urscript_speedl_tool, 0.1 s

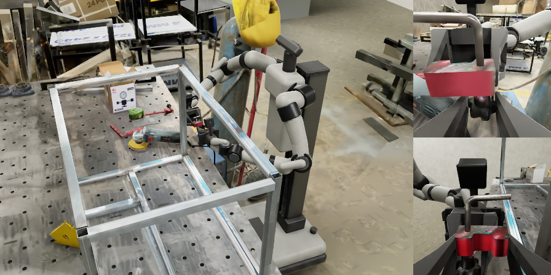R -45 1044 1651, 46 -4 -89, -89 2 -46, 47. L -30 1076 1656, -46 -5 89, 89 -2 46, 27. Camera 1217, 0 56 83, 100 0 0

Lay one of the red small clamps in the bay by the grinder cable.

speedl(in_tool([-0.001, -0.008, 0.010, 0.00, 0.01, 0.08]), a=5) # right
rq_move(39) # right
speedl(in_tool([-0.020, -0.008, -0.005, 0.00, 0.00, 0.00]), a=5) # left
rq_move(255) # left
